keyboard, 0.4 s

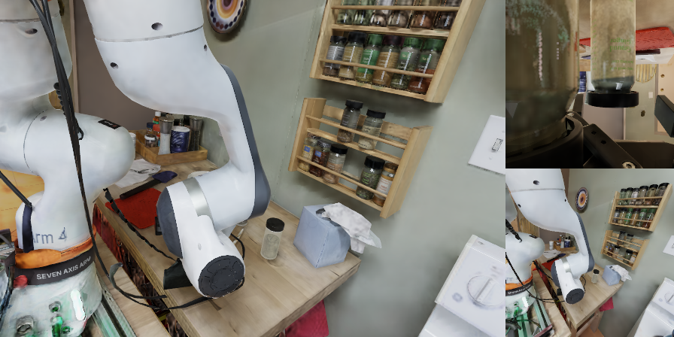R -110 403 624, -34 31 89, -93 -1 -35, 72. Camera 510, 6 36 93, 99 -17 0

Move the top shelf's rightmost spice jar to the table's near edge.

> d6 r46 s4 e1
